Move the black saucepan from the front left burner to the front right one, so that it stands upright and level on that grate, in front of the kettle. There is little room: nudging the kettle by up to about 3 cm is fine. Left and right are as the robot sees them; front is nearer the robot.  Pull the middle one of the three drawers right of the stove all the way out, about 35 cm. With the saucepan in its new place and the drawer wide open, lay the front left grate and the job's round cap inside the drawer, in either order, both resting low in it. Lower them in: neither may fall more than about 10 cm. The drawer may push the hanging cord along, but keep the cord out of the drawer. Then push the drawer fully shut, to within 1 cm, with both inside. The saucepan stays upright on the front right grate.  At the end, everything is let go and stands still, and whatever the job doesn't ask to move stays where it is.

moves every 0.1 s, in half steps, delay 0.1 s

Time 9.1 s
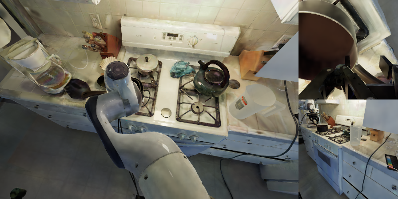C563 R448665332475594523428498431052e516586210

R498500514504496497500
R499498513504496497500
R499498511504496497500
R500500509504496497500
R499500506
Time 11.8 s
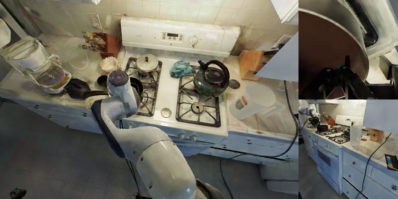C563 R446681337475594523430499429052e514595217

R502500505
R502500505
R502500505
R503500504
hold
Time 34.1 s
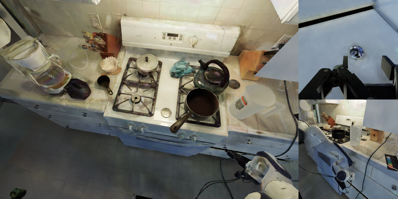C563 R646782283477574563409460513058e597643204

R506542534
R506536529
R504532524
R503530521
R503528521
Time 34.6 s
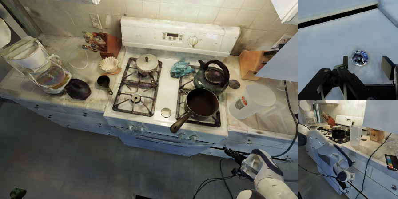C563 R646787287477574564409460513058e596650206

R501528521
R501528521
R501526516
R501522512
R503516508
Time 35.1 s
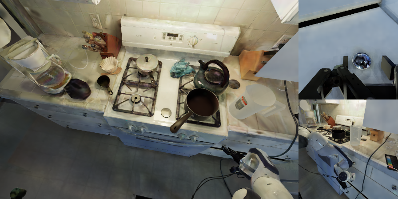C563 R646789289477574564409460513058e595654206

R504514506
R502512505
R502512505
R501512503
R500510500
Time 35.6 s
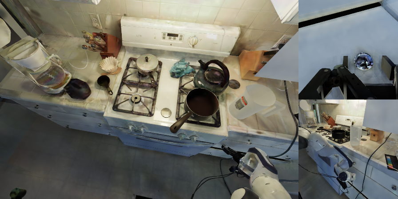C563 R646790290478574564409460514058e594656206

R501506498
R502502496
hold
hold
hold
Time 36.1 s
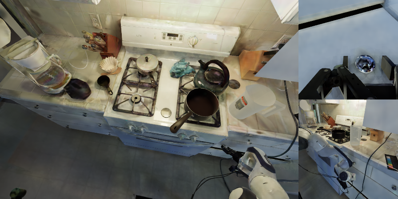C563 R647791290478575563409461514058e594657206

hold
R496498500
R496498500
R496498500
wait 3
R498498499499500502460
R498498499499500502460
R498498499500500500460
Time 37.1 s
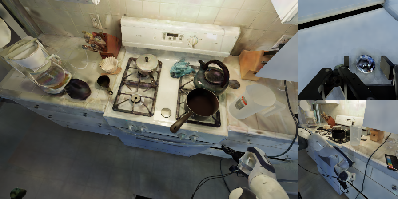C563 R646791290478575563409461515046e593657207

R498498499500500500460
R498498499500500500464
R498498499500500500469
R498498499500500500469
R498498499500500500469
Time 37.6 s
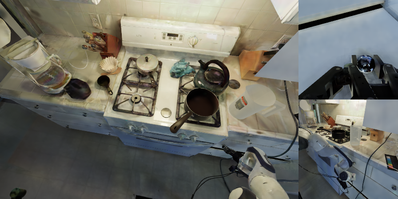C563 R646791290478575563409461515032e594656206

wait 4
R493498468
R489498439
R484498411
R481498394
R481498385
R480498382
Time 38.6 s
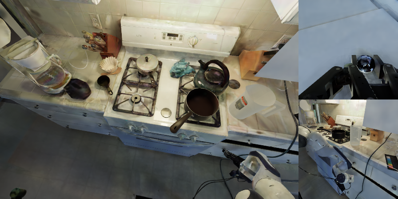C563 R645791279478575562409461514032e597650204

R480498382
R481498385
R480498387
R480498387
R481498390
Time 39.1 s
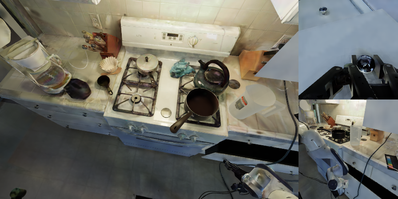C563 R642791259477575562409461514032e602641197

R481498390
R482498392
R482498392
R482496392
R482496392
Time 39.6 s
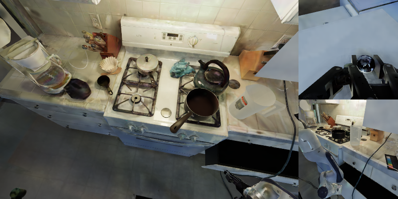C563 R639791241477575562409461514032e606636190

R482496392
R482496392
R482496392
R481496394
R481496394
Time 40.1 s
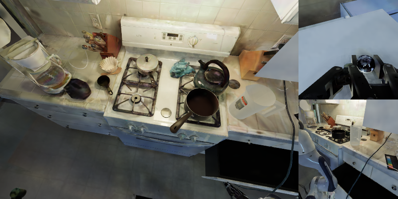C563 R636791222477575562409461514032e609632182

R481496394
R481496394
R482496401
R483496408
R488496437
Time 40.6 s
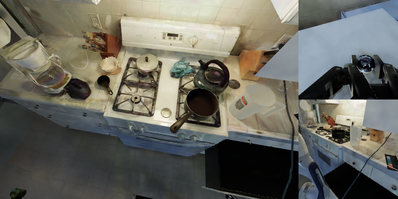C563 R633791205478575562409461515032e611631176

R490496447
R491496454
R491496454
R491496454
R491496454
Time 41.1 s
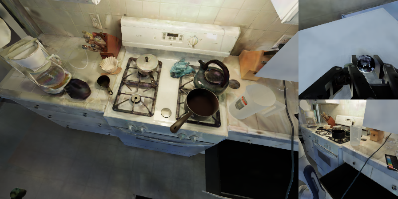C563 R632791201479575563409461516032e612630173

R491496454
R492496461
R493496468
R493496472
R494496480
R496498485
R495498491
R497498492
R497498492
R497498492
R497498492
R497498492
R497498492
R497498492
R497498492
R497498492
R497498492
R497498492
R497498492
R497498492
R497498492
R497498492502498501521
R497498492502498501521
R497498492502498501521
R502496496502498501514
R512496503503498499506
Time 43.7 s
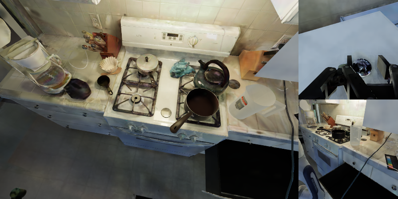C563 R630791199477575562410460515053e612630173

R514496507
R514498507
R510502507
R506504505
R503506504
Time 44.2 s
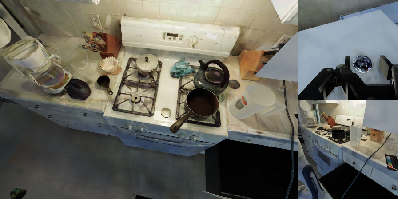C563 R632790200477575562409461514052e612629173

R501506503
R501506503
R514476489
R526444477
R537408469497500496500
R544378468492500494500
